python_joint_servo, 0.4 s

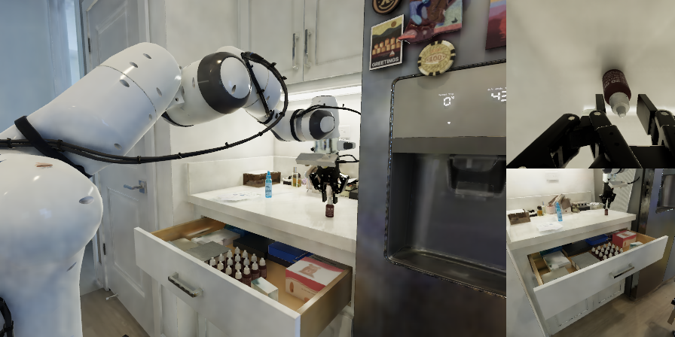R joints -13 47 -13 -63 9 119 -4, 754 -291 63, 15 -7 -99, 38 92 -1, 36. Camera -183 -369 278, 93 36 -12, 36 -93 0
arm.servo_j([-0.228, 0.816, -0.222, -1.097, 0.162, 2.076, -0.064])
arm.gripper.move(0.036)

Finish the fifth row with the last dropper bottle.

arm.servo_j([-0.233, 0.821, -0.219, -1.087, 0.163, 2.069, -0.066])
arm.gripper.move(0.035)
